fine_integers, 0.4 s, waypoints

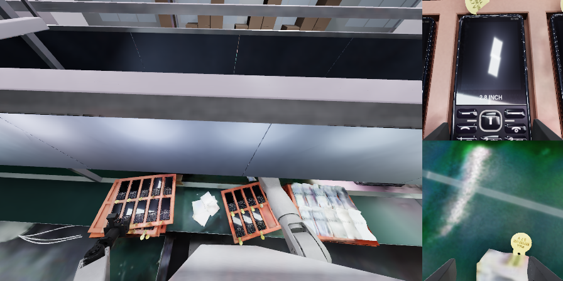R 647 -253 97, 62 19 -76, 27 -96 -2, 49. L 225 575 139, 70 12 -70, 13 -99 -3, 55. Base. Camera 162 60 1005, 62 0 -78, 2 -100 1
64697,-25326,9727,-28190,-3821,-10398,4864,22513,57516,13947,-28224,-1728,-11762,5472,0,0,0

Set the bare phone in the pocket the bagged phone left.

61679,-24382,11727,-28158,-3890,-10465,4974,22713,57520,14947,-28318,-1829,-11568,4976,0,0,0
